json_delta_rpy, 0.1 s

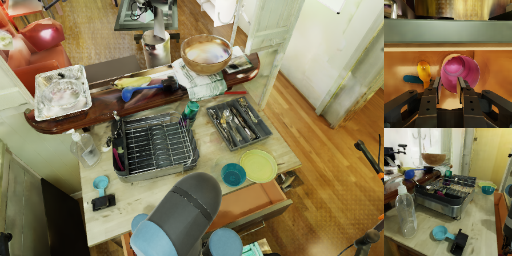R 162 282 -83, -1 10 -99, 0 99 10, 24. Camera -104 169 1069, 55 -22 -80, -36 -93 0

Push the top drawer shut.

{"arm": {"position": {"x": -8.1, "y": 4.8, "z": 21.8}, "rotation": {"roll": -1.8, "pitch": -0.5, "yaw": 0.0}}}
